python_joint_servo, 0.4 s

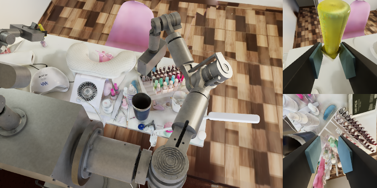R joints -11 78 32 -57 65 106 -30, 475 -235 226, 1 3 -100, 93 -38 0, 29. L joints -118 -78 103 -81 -18 56 1, 653 446 140, 75 -16 -64, -21 -98 -1, 30. Camera -119 -345 1049, 49 13 -86, 25 -97 0
right.servo_j([-0.183, 1.357, 0.552, -0.990, 1.141, 1.854, -0.526])
right.gripper.move(0.029)
left.servo_j([-2.061, -1.356, 1.803, -1.413, -0.320, 0.972, 0.020])
left.gripper.move(0.030)

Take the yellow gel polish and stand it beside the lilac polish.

right.servo_j([-0.183, 1.323, 0.518, -0.995, 1.154, 1.854, -0.763])
right.gripper.move(0.023)
left.servo_j([-2.025, -1.389, 1.805, -1.128, -0.366, 0.678, 0.131])
left.gripper.move(0.008)
